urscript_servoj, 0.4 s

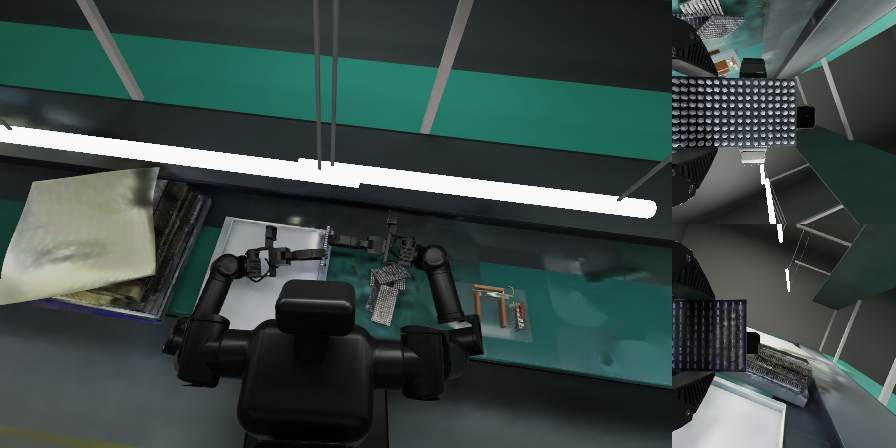R joints -17 -33 9 -96 -103 67 16, 420 -18 211, 12 99 -3, 35 -7 -93, 67. L joints -10 27 -10 -99 87 66 -33, 377 -4 194, 8 -99 12, -35 8 93, 67. Camera -147 -40 1260, 52 0 -86, 5 -100 2
servoj([-0.2930, -0.5770, 0.1649, -1.6833, -1.7984, 1.1700, 0.2845]) # right
rq_move(95) # right
servoj([-0.1711, 0.4779, -0.1720, -1.7250, 1.5223, 1.1490, -0.5743]) # left
rq_move(95) # left

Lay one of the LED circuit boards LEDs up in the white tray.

servoj([-0.2927, -0.5769, 0.1652, -1.6824, -1.7995, 1.1694, 0.2845]) # right
rq_move(113) # right
servoj([-0.1695, 0.4779, -0.1714, -1.7263, 1.5263, 1.1483, -0.5693]) # left
rq_move(122) # left
